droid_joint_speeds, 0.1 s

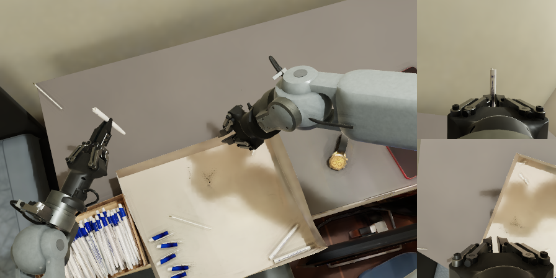R joints 37 30 -97 110 -159 14 35, 424 -146 174, 17 38 -91, -89 -33 -31, 12. L joints 67 -70 -22 -95 -40 12 28, 519 73 221, 76 -65 -5, -54 -67 50, 9. Camera 152 -24 1248, 25 -8 -96, -32 -95 0

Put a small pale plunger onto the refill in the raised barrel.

[0.49, 0.51, -0.86, 0.09, -0.10, 0.21, -0.25, 0.86, 0.00, 0.00, 0.00, 0.00, 0.00, 0.00, 0.00, 1.00]
